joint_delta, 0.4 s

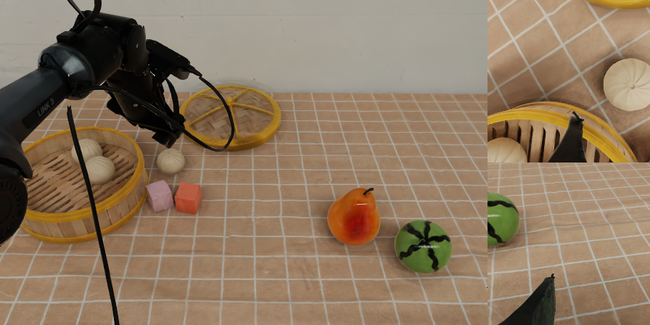R joints -1 2 2 -25 27 23, 169 -346 128, 89 -21 -40, -20 -98 6, 100. L joints -14 133 -126 5 61 19, 558 170 113, 43 -2 -90, -53 -81 -24, 67. Camera 18 29 525, 74 -1 -67, -1 -100 1

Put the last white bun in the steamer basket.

L479554417510549532501
